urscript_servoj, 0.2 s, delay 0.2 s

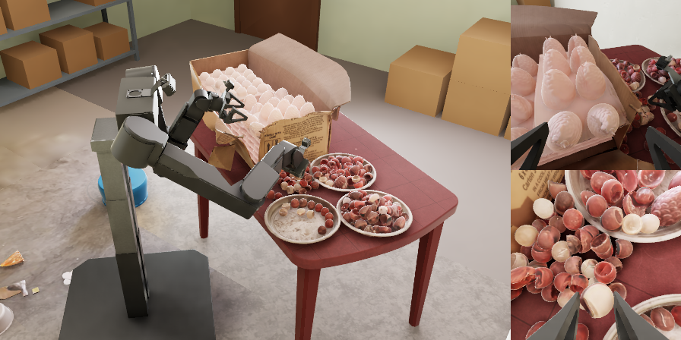R joints -59 12 72 -73 -61 -14 59, 546 50 88, 34 38 -86, 69 -73 -5, 34. L joints 6 -8 6 142 9 2 -80, 360 240 264, 93 1 -37, 0 -100 -1, 99. Camera 172 -1542 1217, 11 82 -56, 99 -13 0
servoj([-1.0299, 0.2078, 1.2650, -1.2816, -1.0677, -0.2414, 1.0353]) # right
rq_move(169) # right
servoj([0.1001, -0.1361, 0.1011, 2.4841, 0.1591, 0.0373, -1.3976]) # left
rq_move(2) # left

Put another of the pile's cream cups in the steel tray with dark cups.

servoj([-0.9818, 0.3392, 1.2215, -1.3962, -1.0651, -0.1697, 1.0691]) # right
rq_move(181) # right
